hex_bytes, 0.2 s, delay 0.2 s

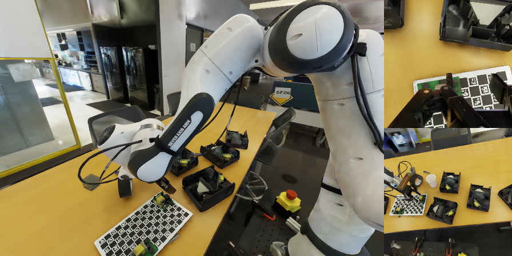R -75 489 472, 43 85 32, 65 -5 -75, 49. Camera 603, 2 42 91, 100 -4 0

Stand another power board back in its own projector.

7277A77B987191D7836C7
